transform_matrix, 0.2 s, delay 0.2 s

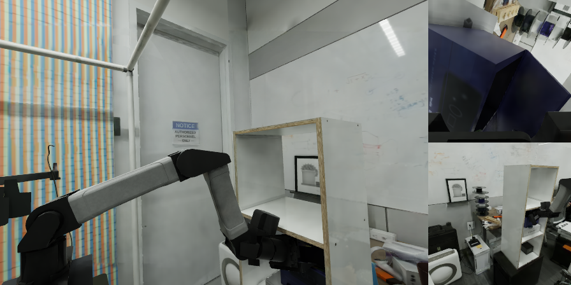R 604 -179 -94, 91 -10 -40, 41 34 85, 42. Camera 67 -453 236, 58 81 4, 81 -58 -4
matrix: -0.052 0.413 0.909 0.604 0.935 0.340 -0.101 -0.179 -0.350 0.845 -0.404 -0.094; gripper: 0.042

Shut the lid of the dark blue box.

matrix: 0.062 0.289 0.955 0.572 0.983 0.150 -0.109 -0.173 -0.175 0.945 -0.275 -0.093; gripper: 0.027
